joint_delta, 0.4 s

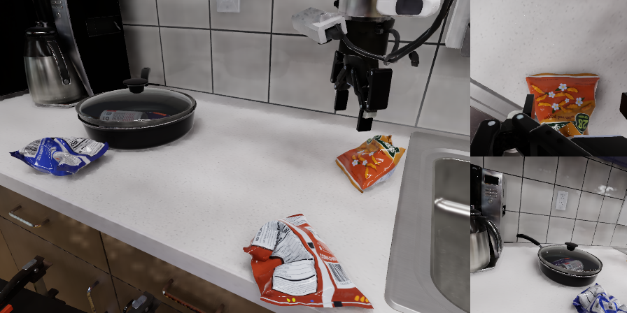R joints -3 25 -31 -107 17 130 18, 548 -330 114, 2 0 -100, 88 47 2, 87. Camera -10 -328 323, 82 31 -47, 35 -94 -1

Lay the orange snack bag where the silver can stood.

R458567511602514446465499
